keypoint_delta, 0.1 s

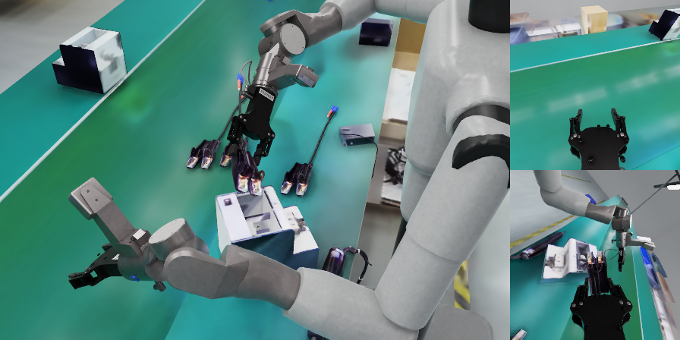R -19 586 743, -28 48 -83, -80 -60 -8, 44. L -288 683 557, -69 57 44, 54 0 84, 70. Camera 797, 0 64 76, 100 0 0

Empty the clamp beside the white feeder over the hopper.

R512498497449472500524521506
